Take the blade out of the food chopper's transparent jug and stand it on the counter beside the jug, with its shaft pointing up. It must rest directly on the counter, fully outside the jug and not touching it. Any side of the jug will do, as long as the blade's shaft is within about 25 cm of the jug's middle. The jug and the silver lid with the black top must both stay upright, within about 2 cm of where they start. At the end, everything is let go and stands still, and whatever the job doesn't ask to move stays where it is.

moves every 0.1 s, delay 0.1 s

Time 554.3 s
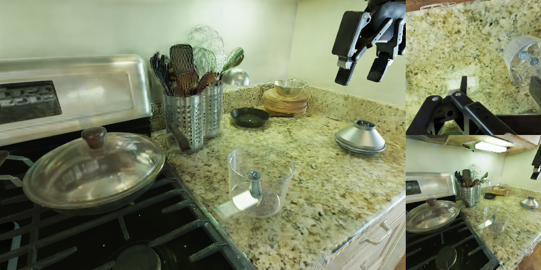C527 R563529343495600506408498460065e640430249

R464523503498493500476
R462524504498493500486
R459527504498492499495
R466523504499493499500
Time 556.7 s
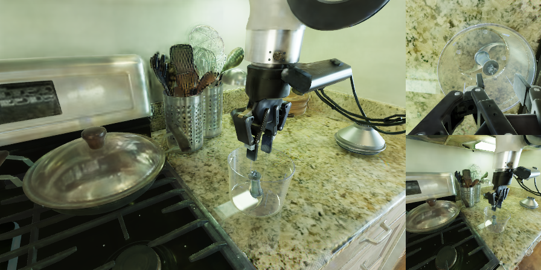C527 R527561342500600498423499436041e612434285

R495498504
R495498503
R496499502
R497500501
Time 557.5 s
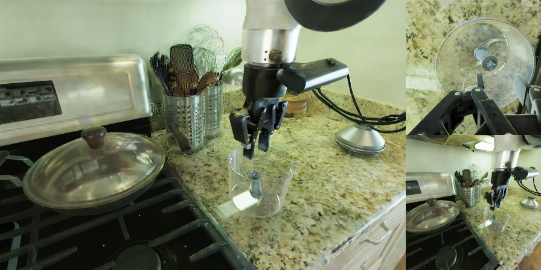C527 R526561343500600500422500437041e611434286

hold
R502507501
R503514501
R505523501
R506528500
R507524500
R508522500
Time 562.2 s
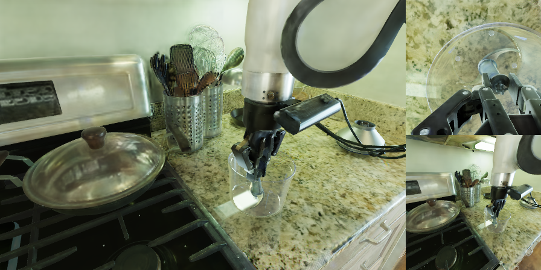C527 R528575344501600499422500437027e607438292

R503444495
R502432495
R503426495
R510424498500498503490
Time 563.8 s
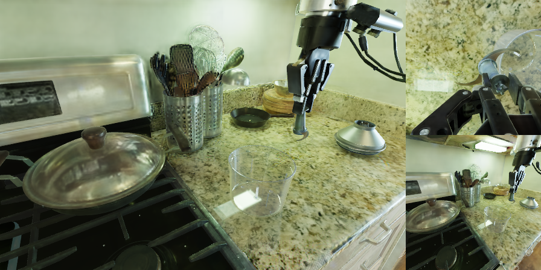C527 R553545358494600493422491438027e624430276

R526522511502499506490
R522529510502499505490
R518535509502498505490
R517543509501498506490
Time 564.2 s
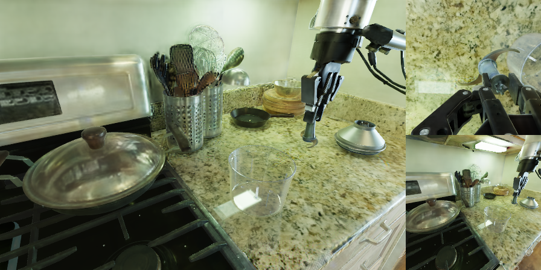C527 R560551361490599492422488438027e625430278

R514536508501499505490
R511539507501499505490
R507538506501499504490
R505538505502499504490
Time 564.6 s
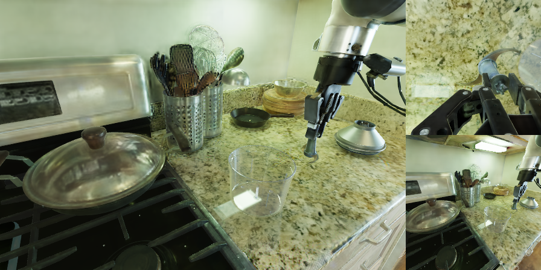C527 R563564362487599490423484438027e622431284

R505531504502499504490
R504527504502499503490
R504522503502499503490
R503518503503499503490
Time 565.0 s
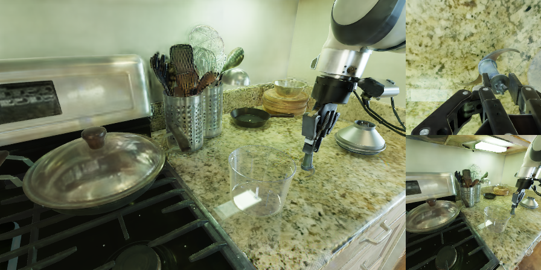C527 R564573363485598489424482438027e619433290

R503515503503499503490
R503513502503499502490
R503512502503500502490
R503511502503500502490
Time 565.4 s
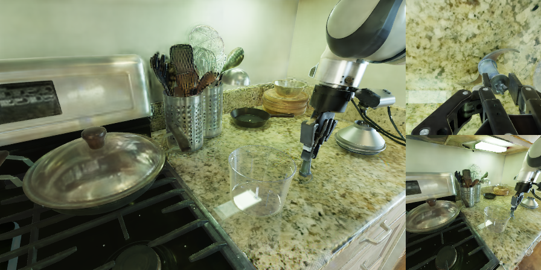C527 R564577363485598489424481438027e617435293

R503511502503499502490
R503511501503499502490
R503508501503499502490
R502505501503499502490
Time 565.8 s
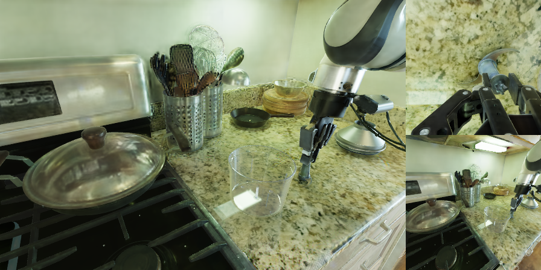C527 R564580363484598489424481438027e617436295

R502502501503499501490
R502500501503499502490
R502500501503499502490
R502500501503499502490
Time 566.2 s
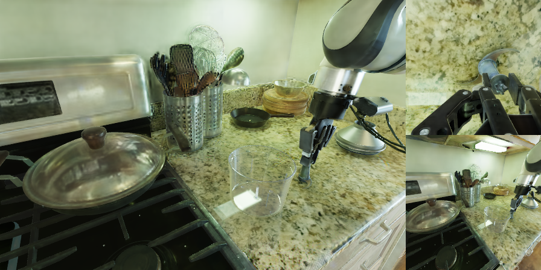C527 R564580363484598490424481438027e616436295

R502501500
R502500499
R502500498
R503500498
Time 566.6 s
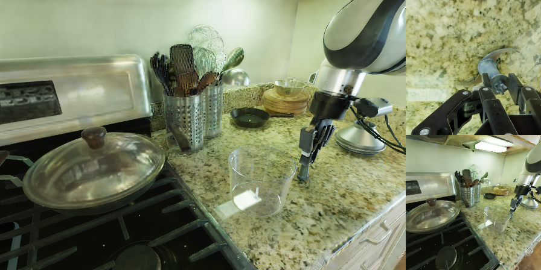C527 R564580364483598491424481437027e617436295

R503500497
R503500497501500500529
R502500497500500499529
R502500498500500499529
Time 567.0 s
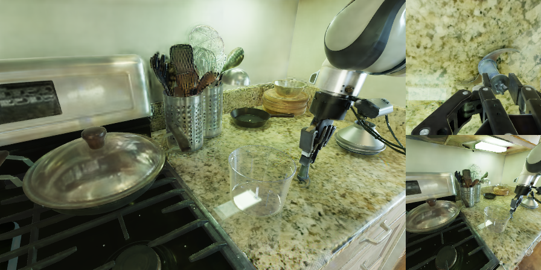C527 R564580364483598492425481437031e617436295

R501498500500500500521
R499497502500500500511
R499497502
R499497502
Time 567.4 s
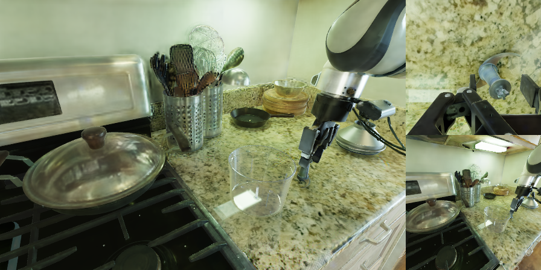C527 R565581363483598491424481437056e617436295

R499497501
R499498501
hold
hold
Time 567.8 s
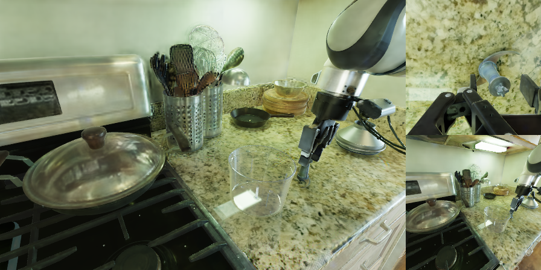C527 R565580363483598492424482437056e617435294

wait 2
R501492500
R502484501
R504467502500500500510
R505453503500501499510
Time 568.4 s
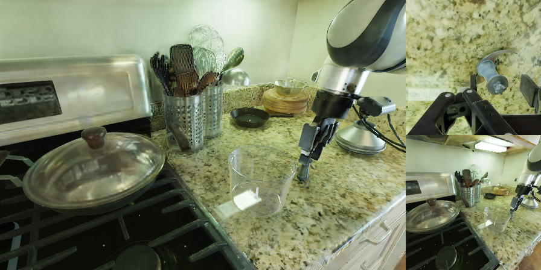C527 R564577363483598491425481437058e618434292

R506444502500501499523
R505440501501502499515
R505449500501502499520
R505461499500502499510
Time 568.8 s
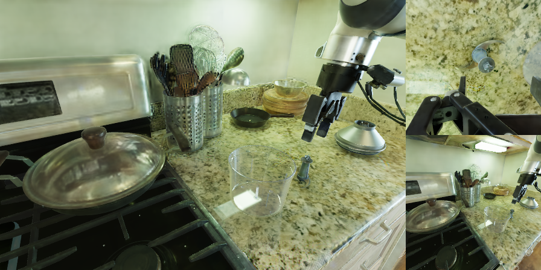C527 R564561364482598492426481436082e623431284

R505478499500502498507
R504491500499503498500
R504499501499503498500
R503502502
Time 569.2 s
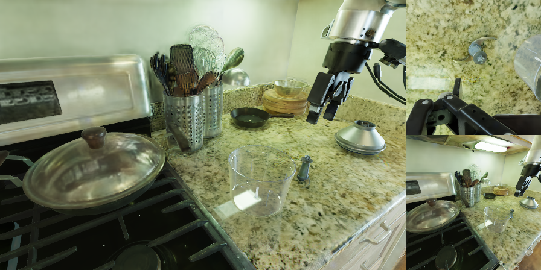C527 R565555363482598492426481436088e626430278

R503502502
R503502503
R502502502
R500502502
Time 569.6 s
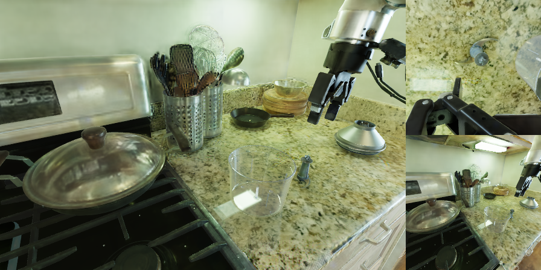C527 R566555364483598492425482437088e626430278

R498502501
R497502501
R497501501
R497501501
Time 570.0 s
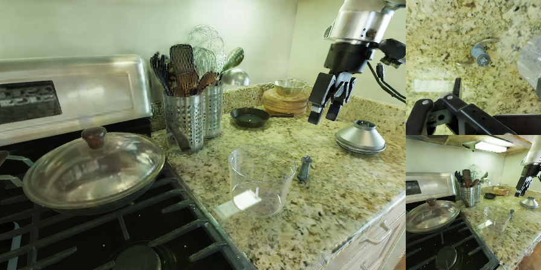C527 R566555364483598492424482438088e626430279

R498501501
hold
hold
hold
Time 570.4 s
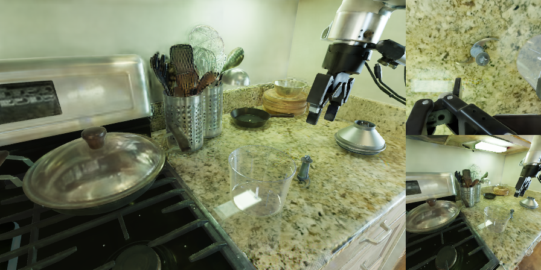C527 R566555364484598491424482438088e625430279

hold
hold
hold
hold
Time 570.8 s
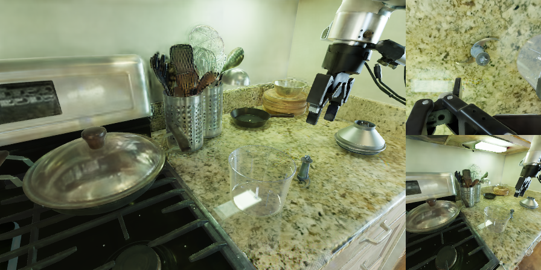C527 R566555364484598491424482438088e625430280

hold
hold
hold
hold
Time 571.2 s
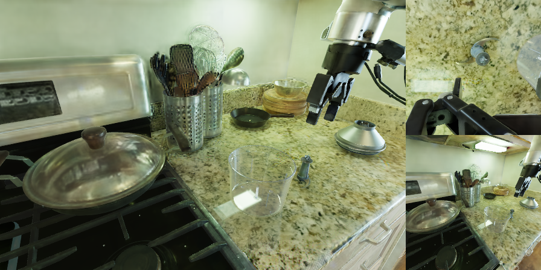C527 R566555364484598491424482438088e625430280

hold
hold
hold
hold
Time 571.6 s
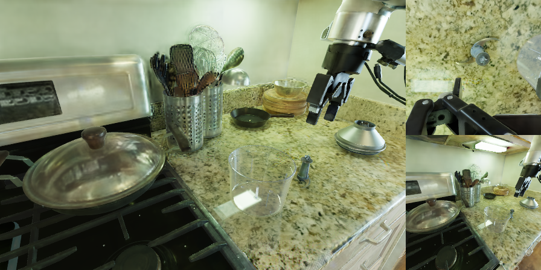C527 R566555364484598491424482438088e625430280

done
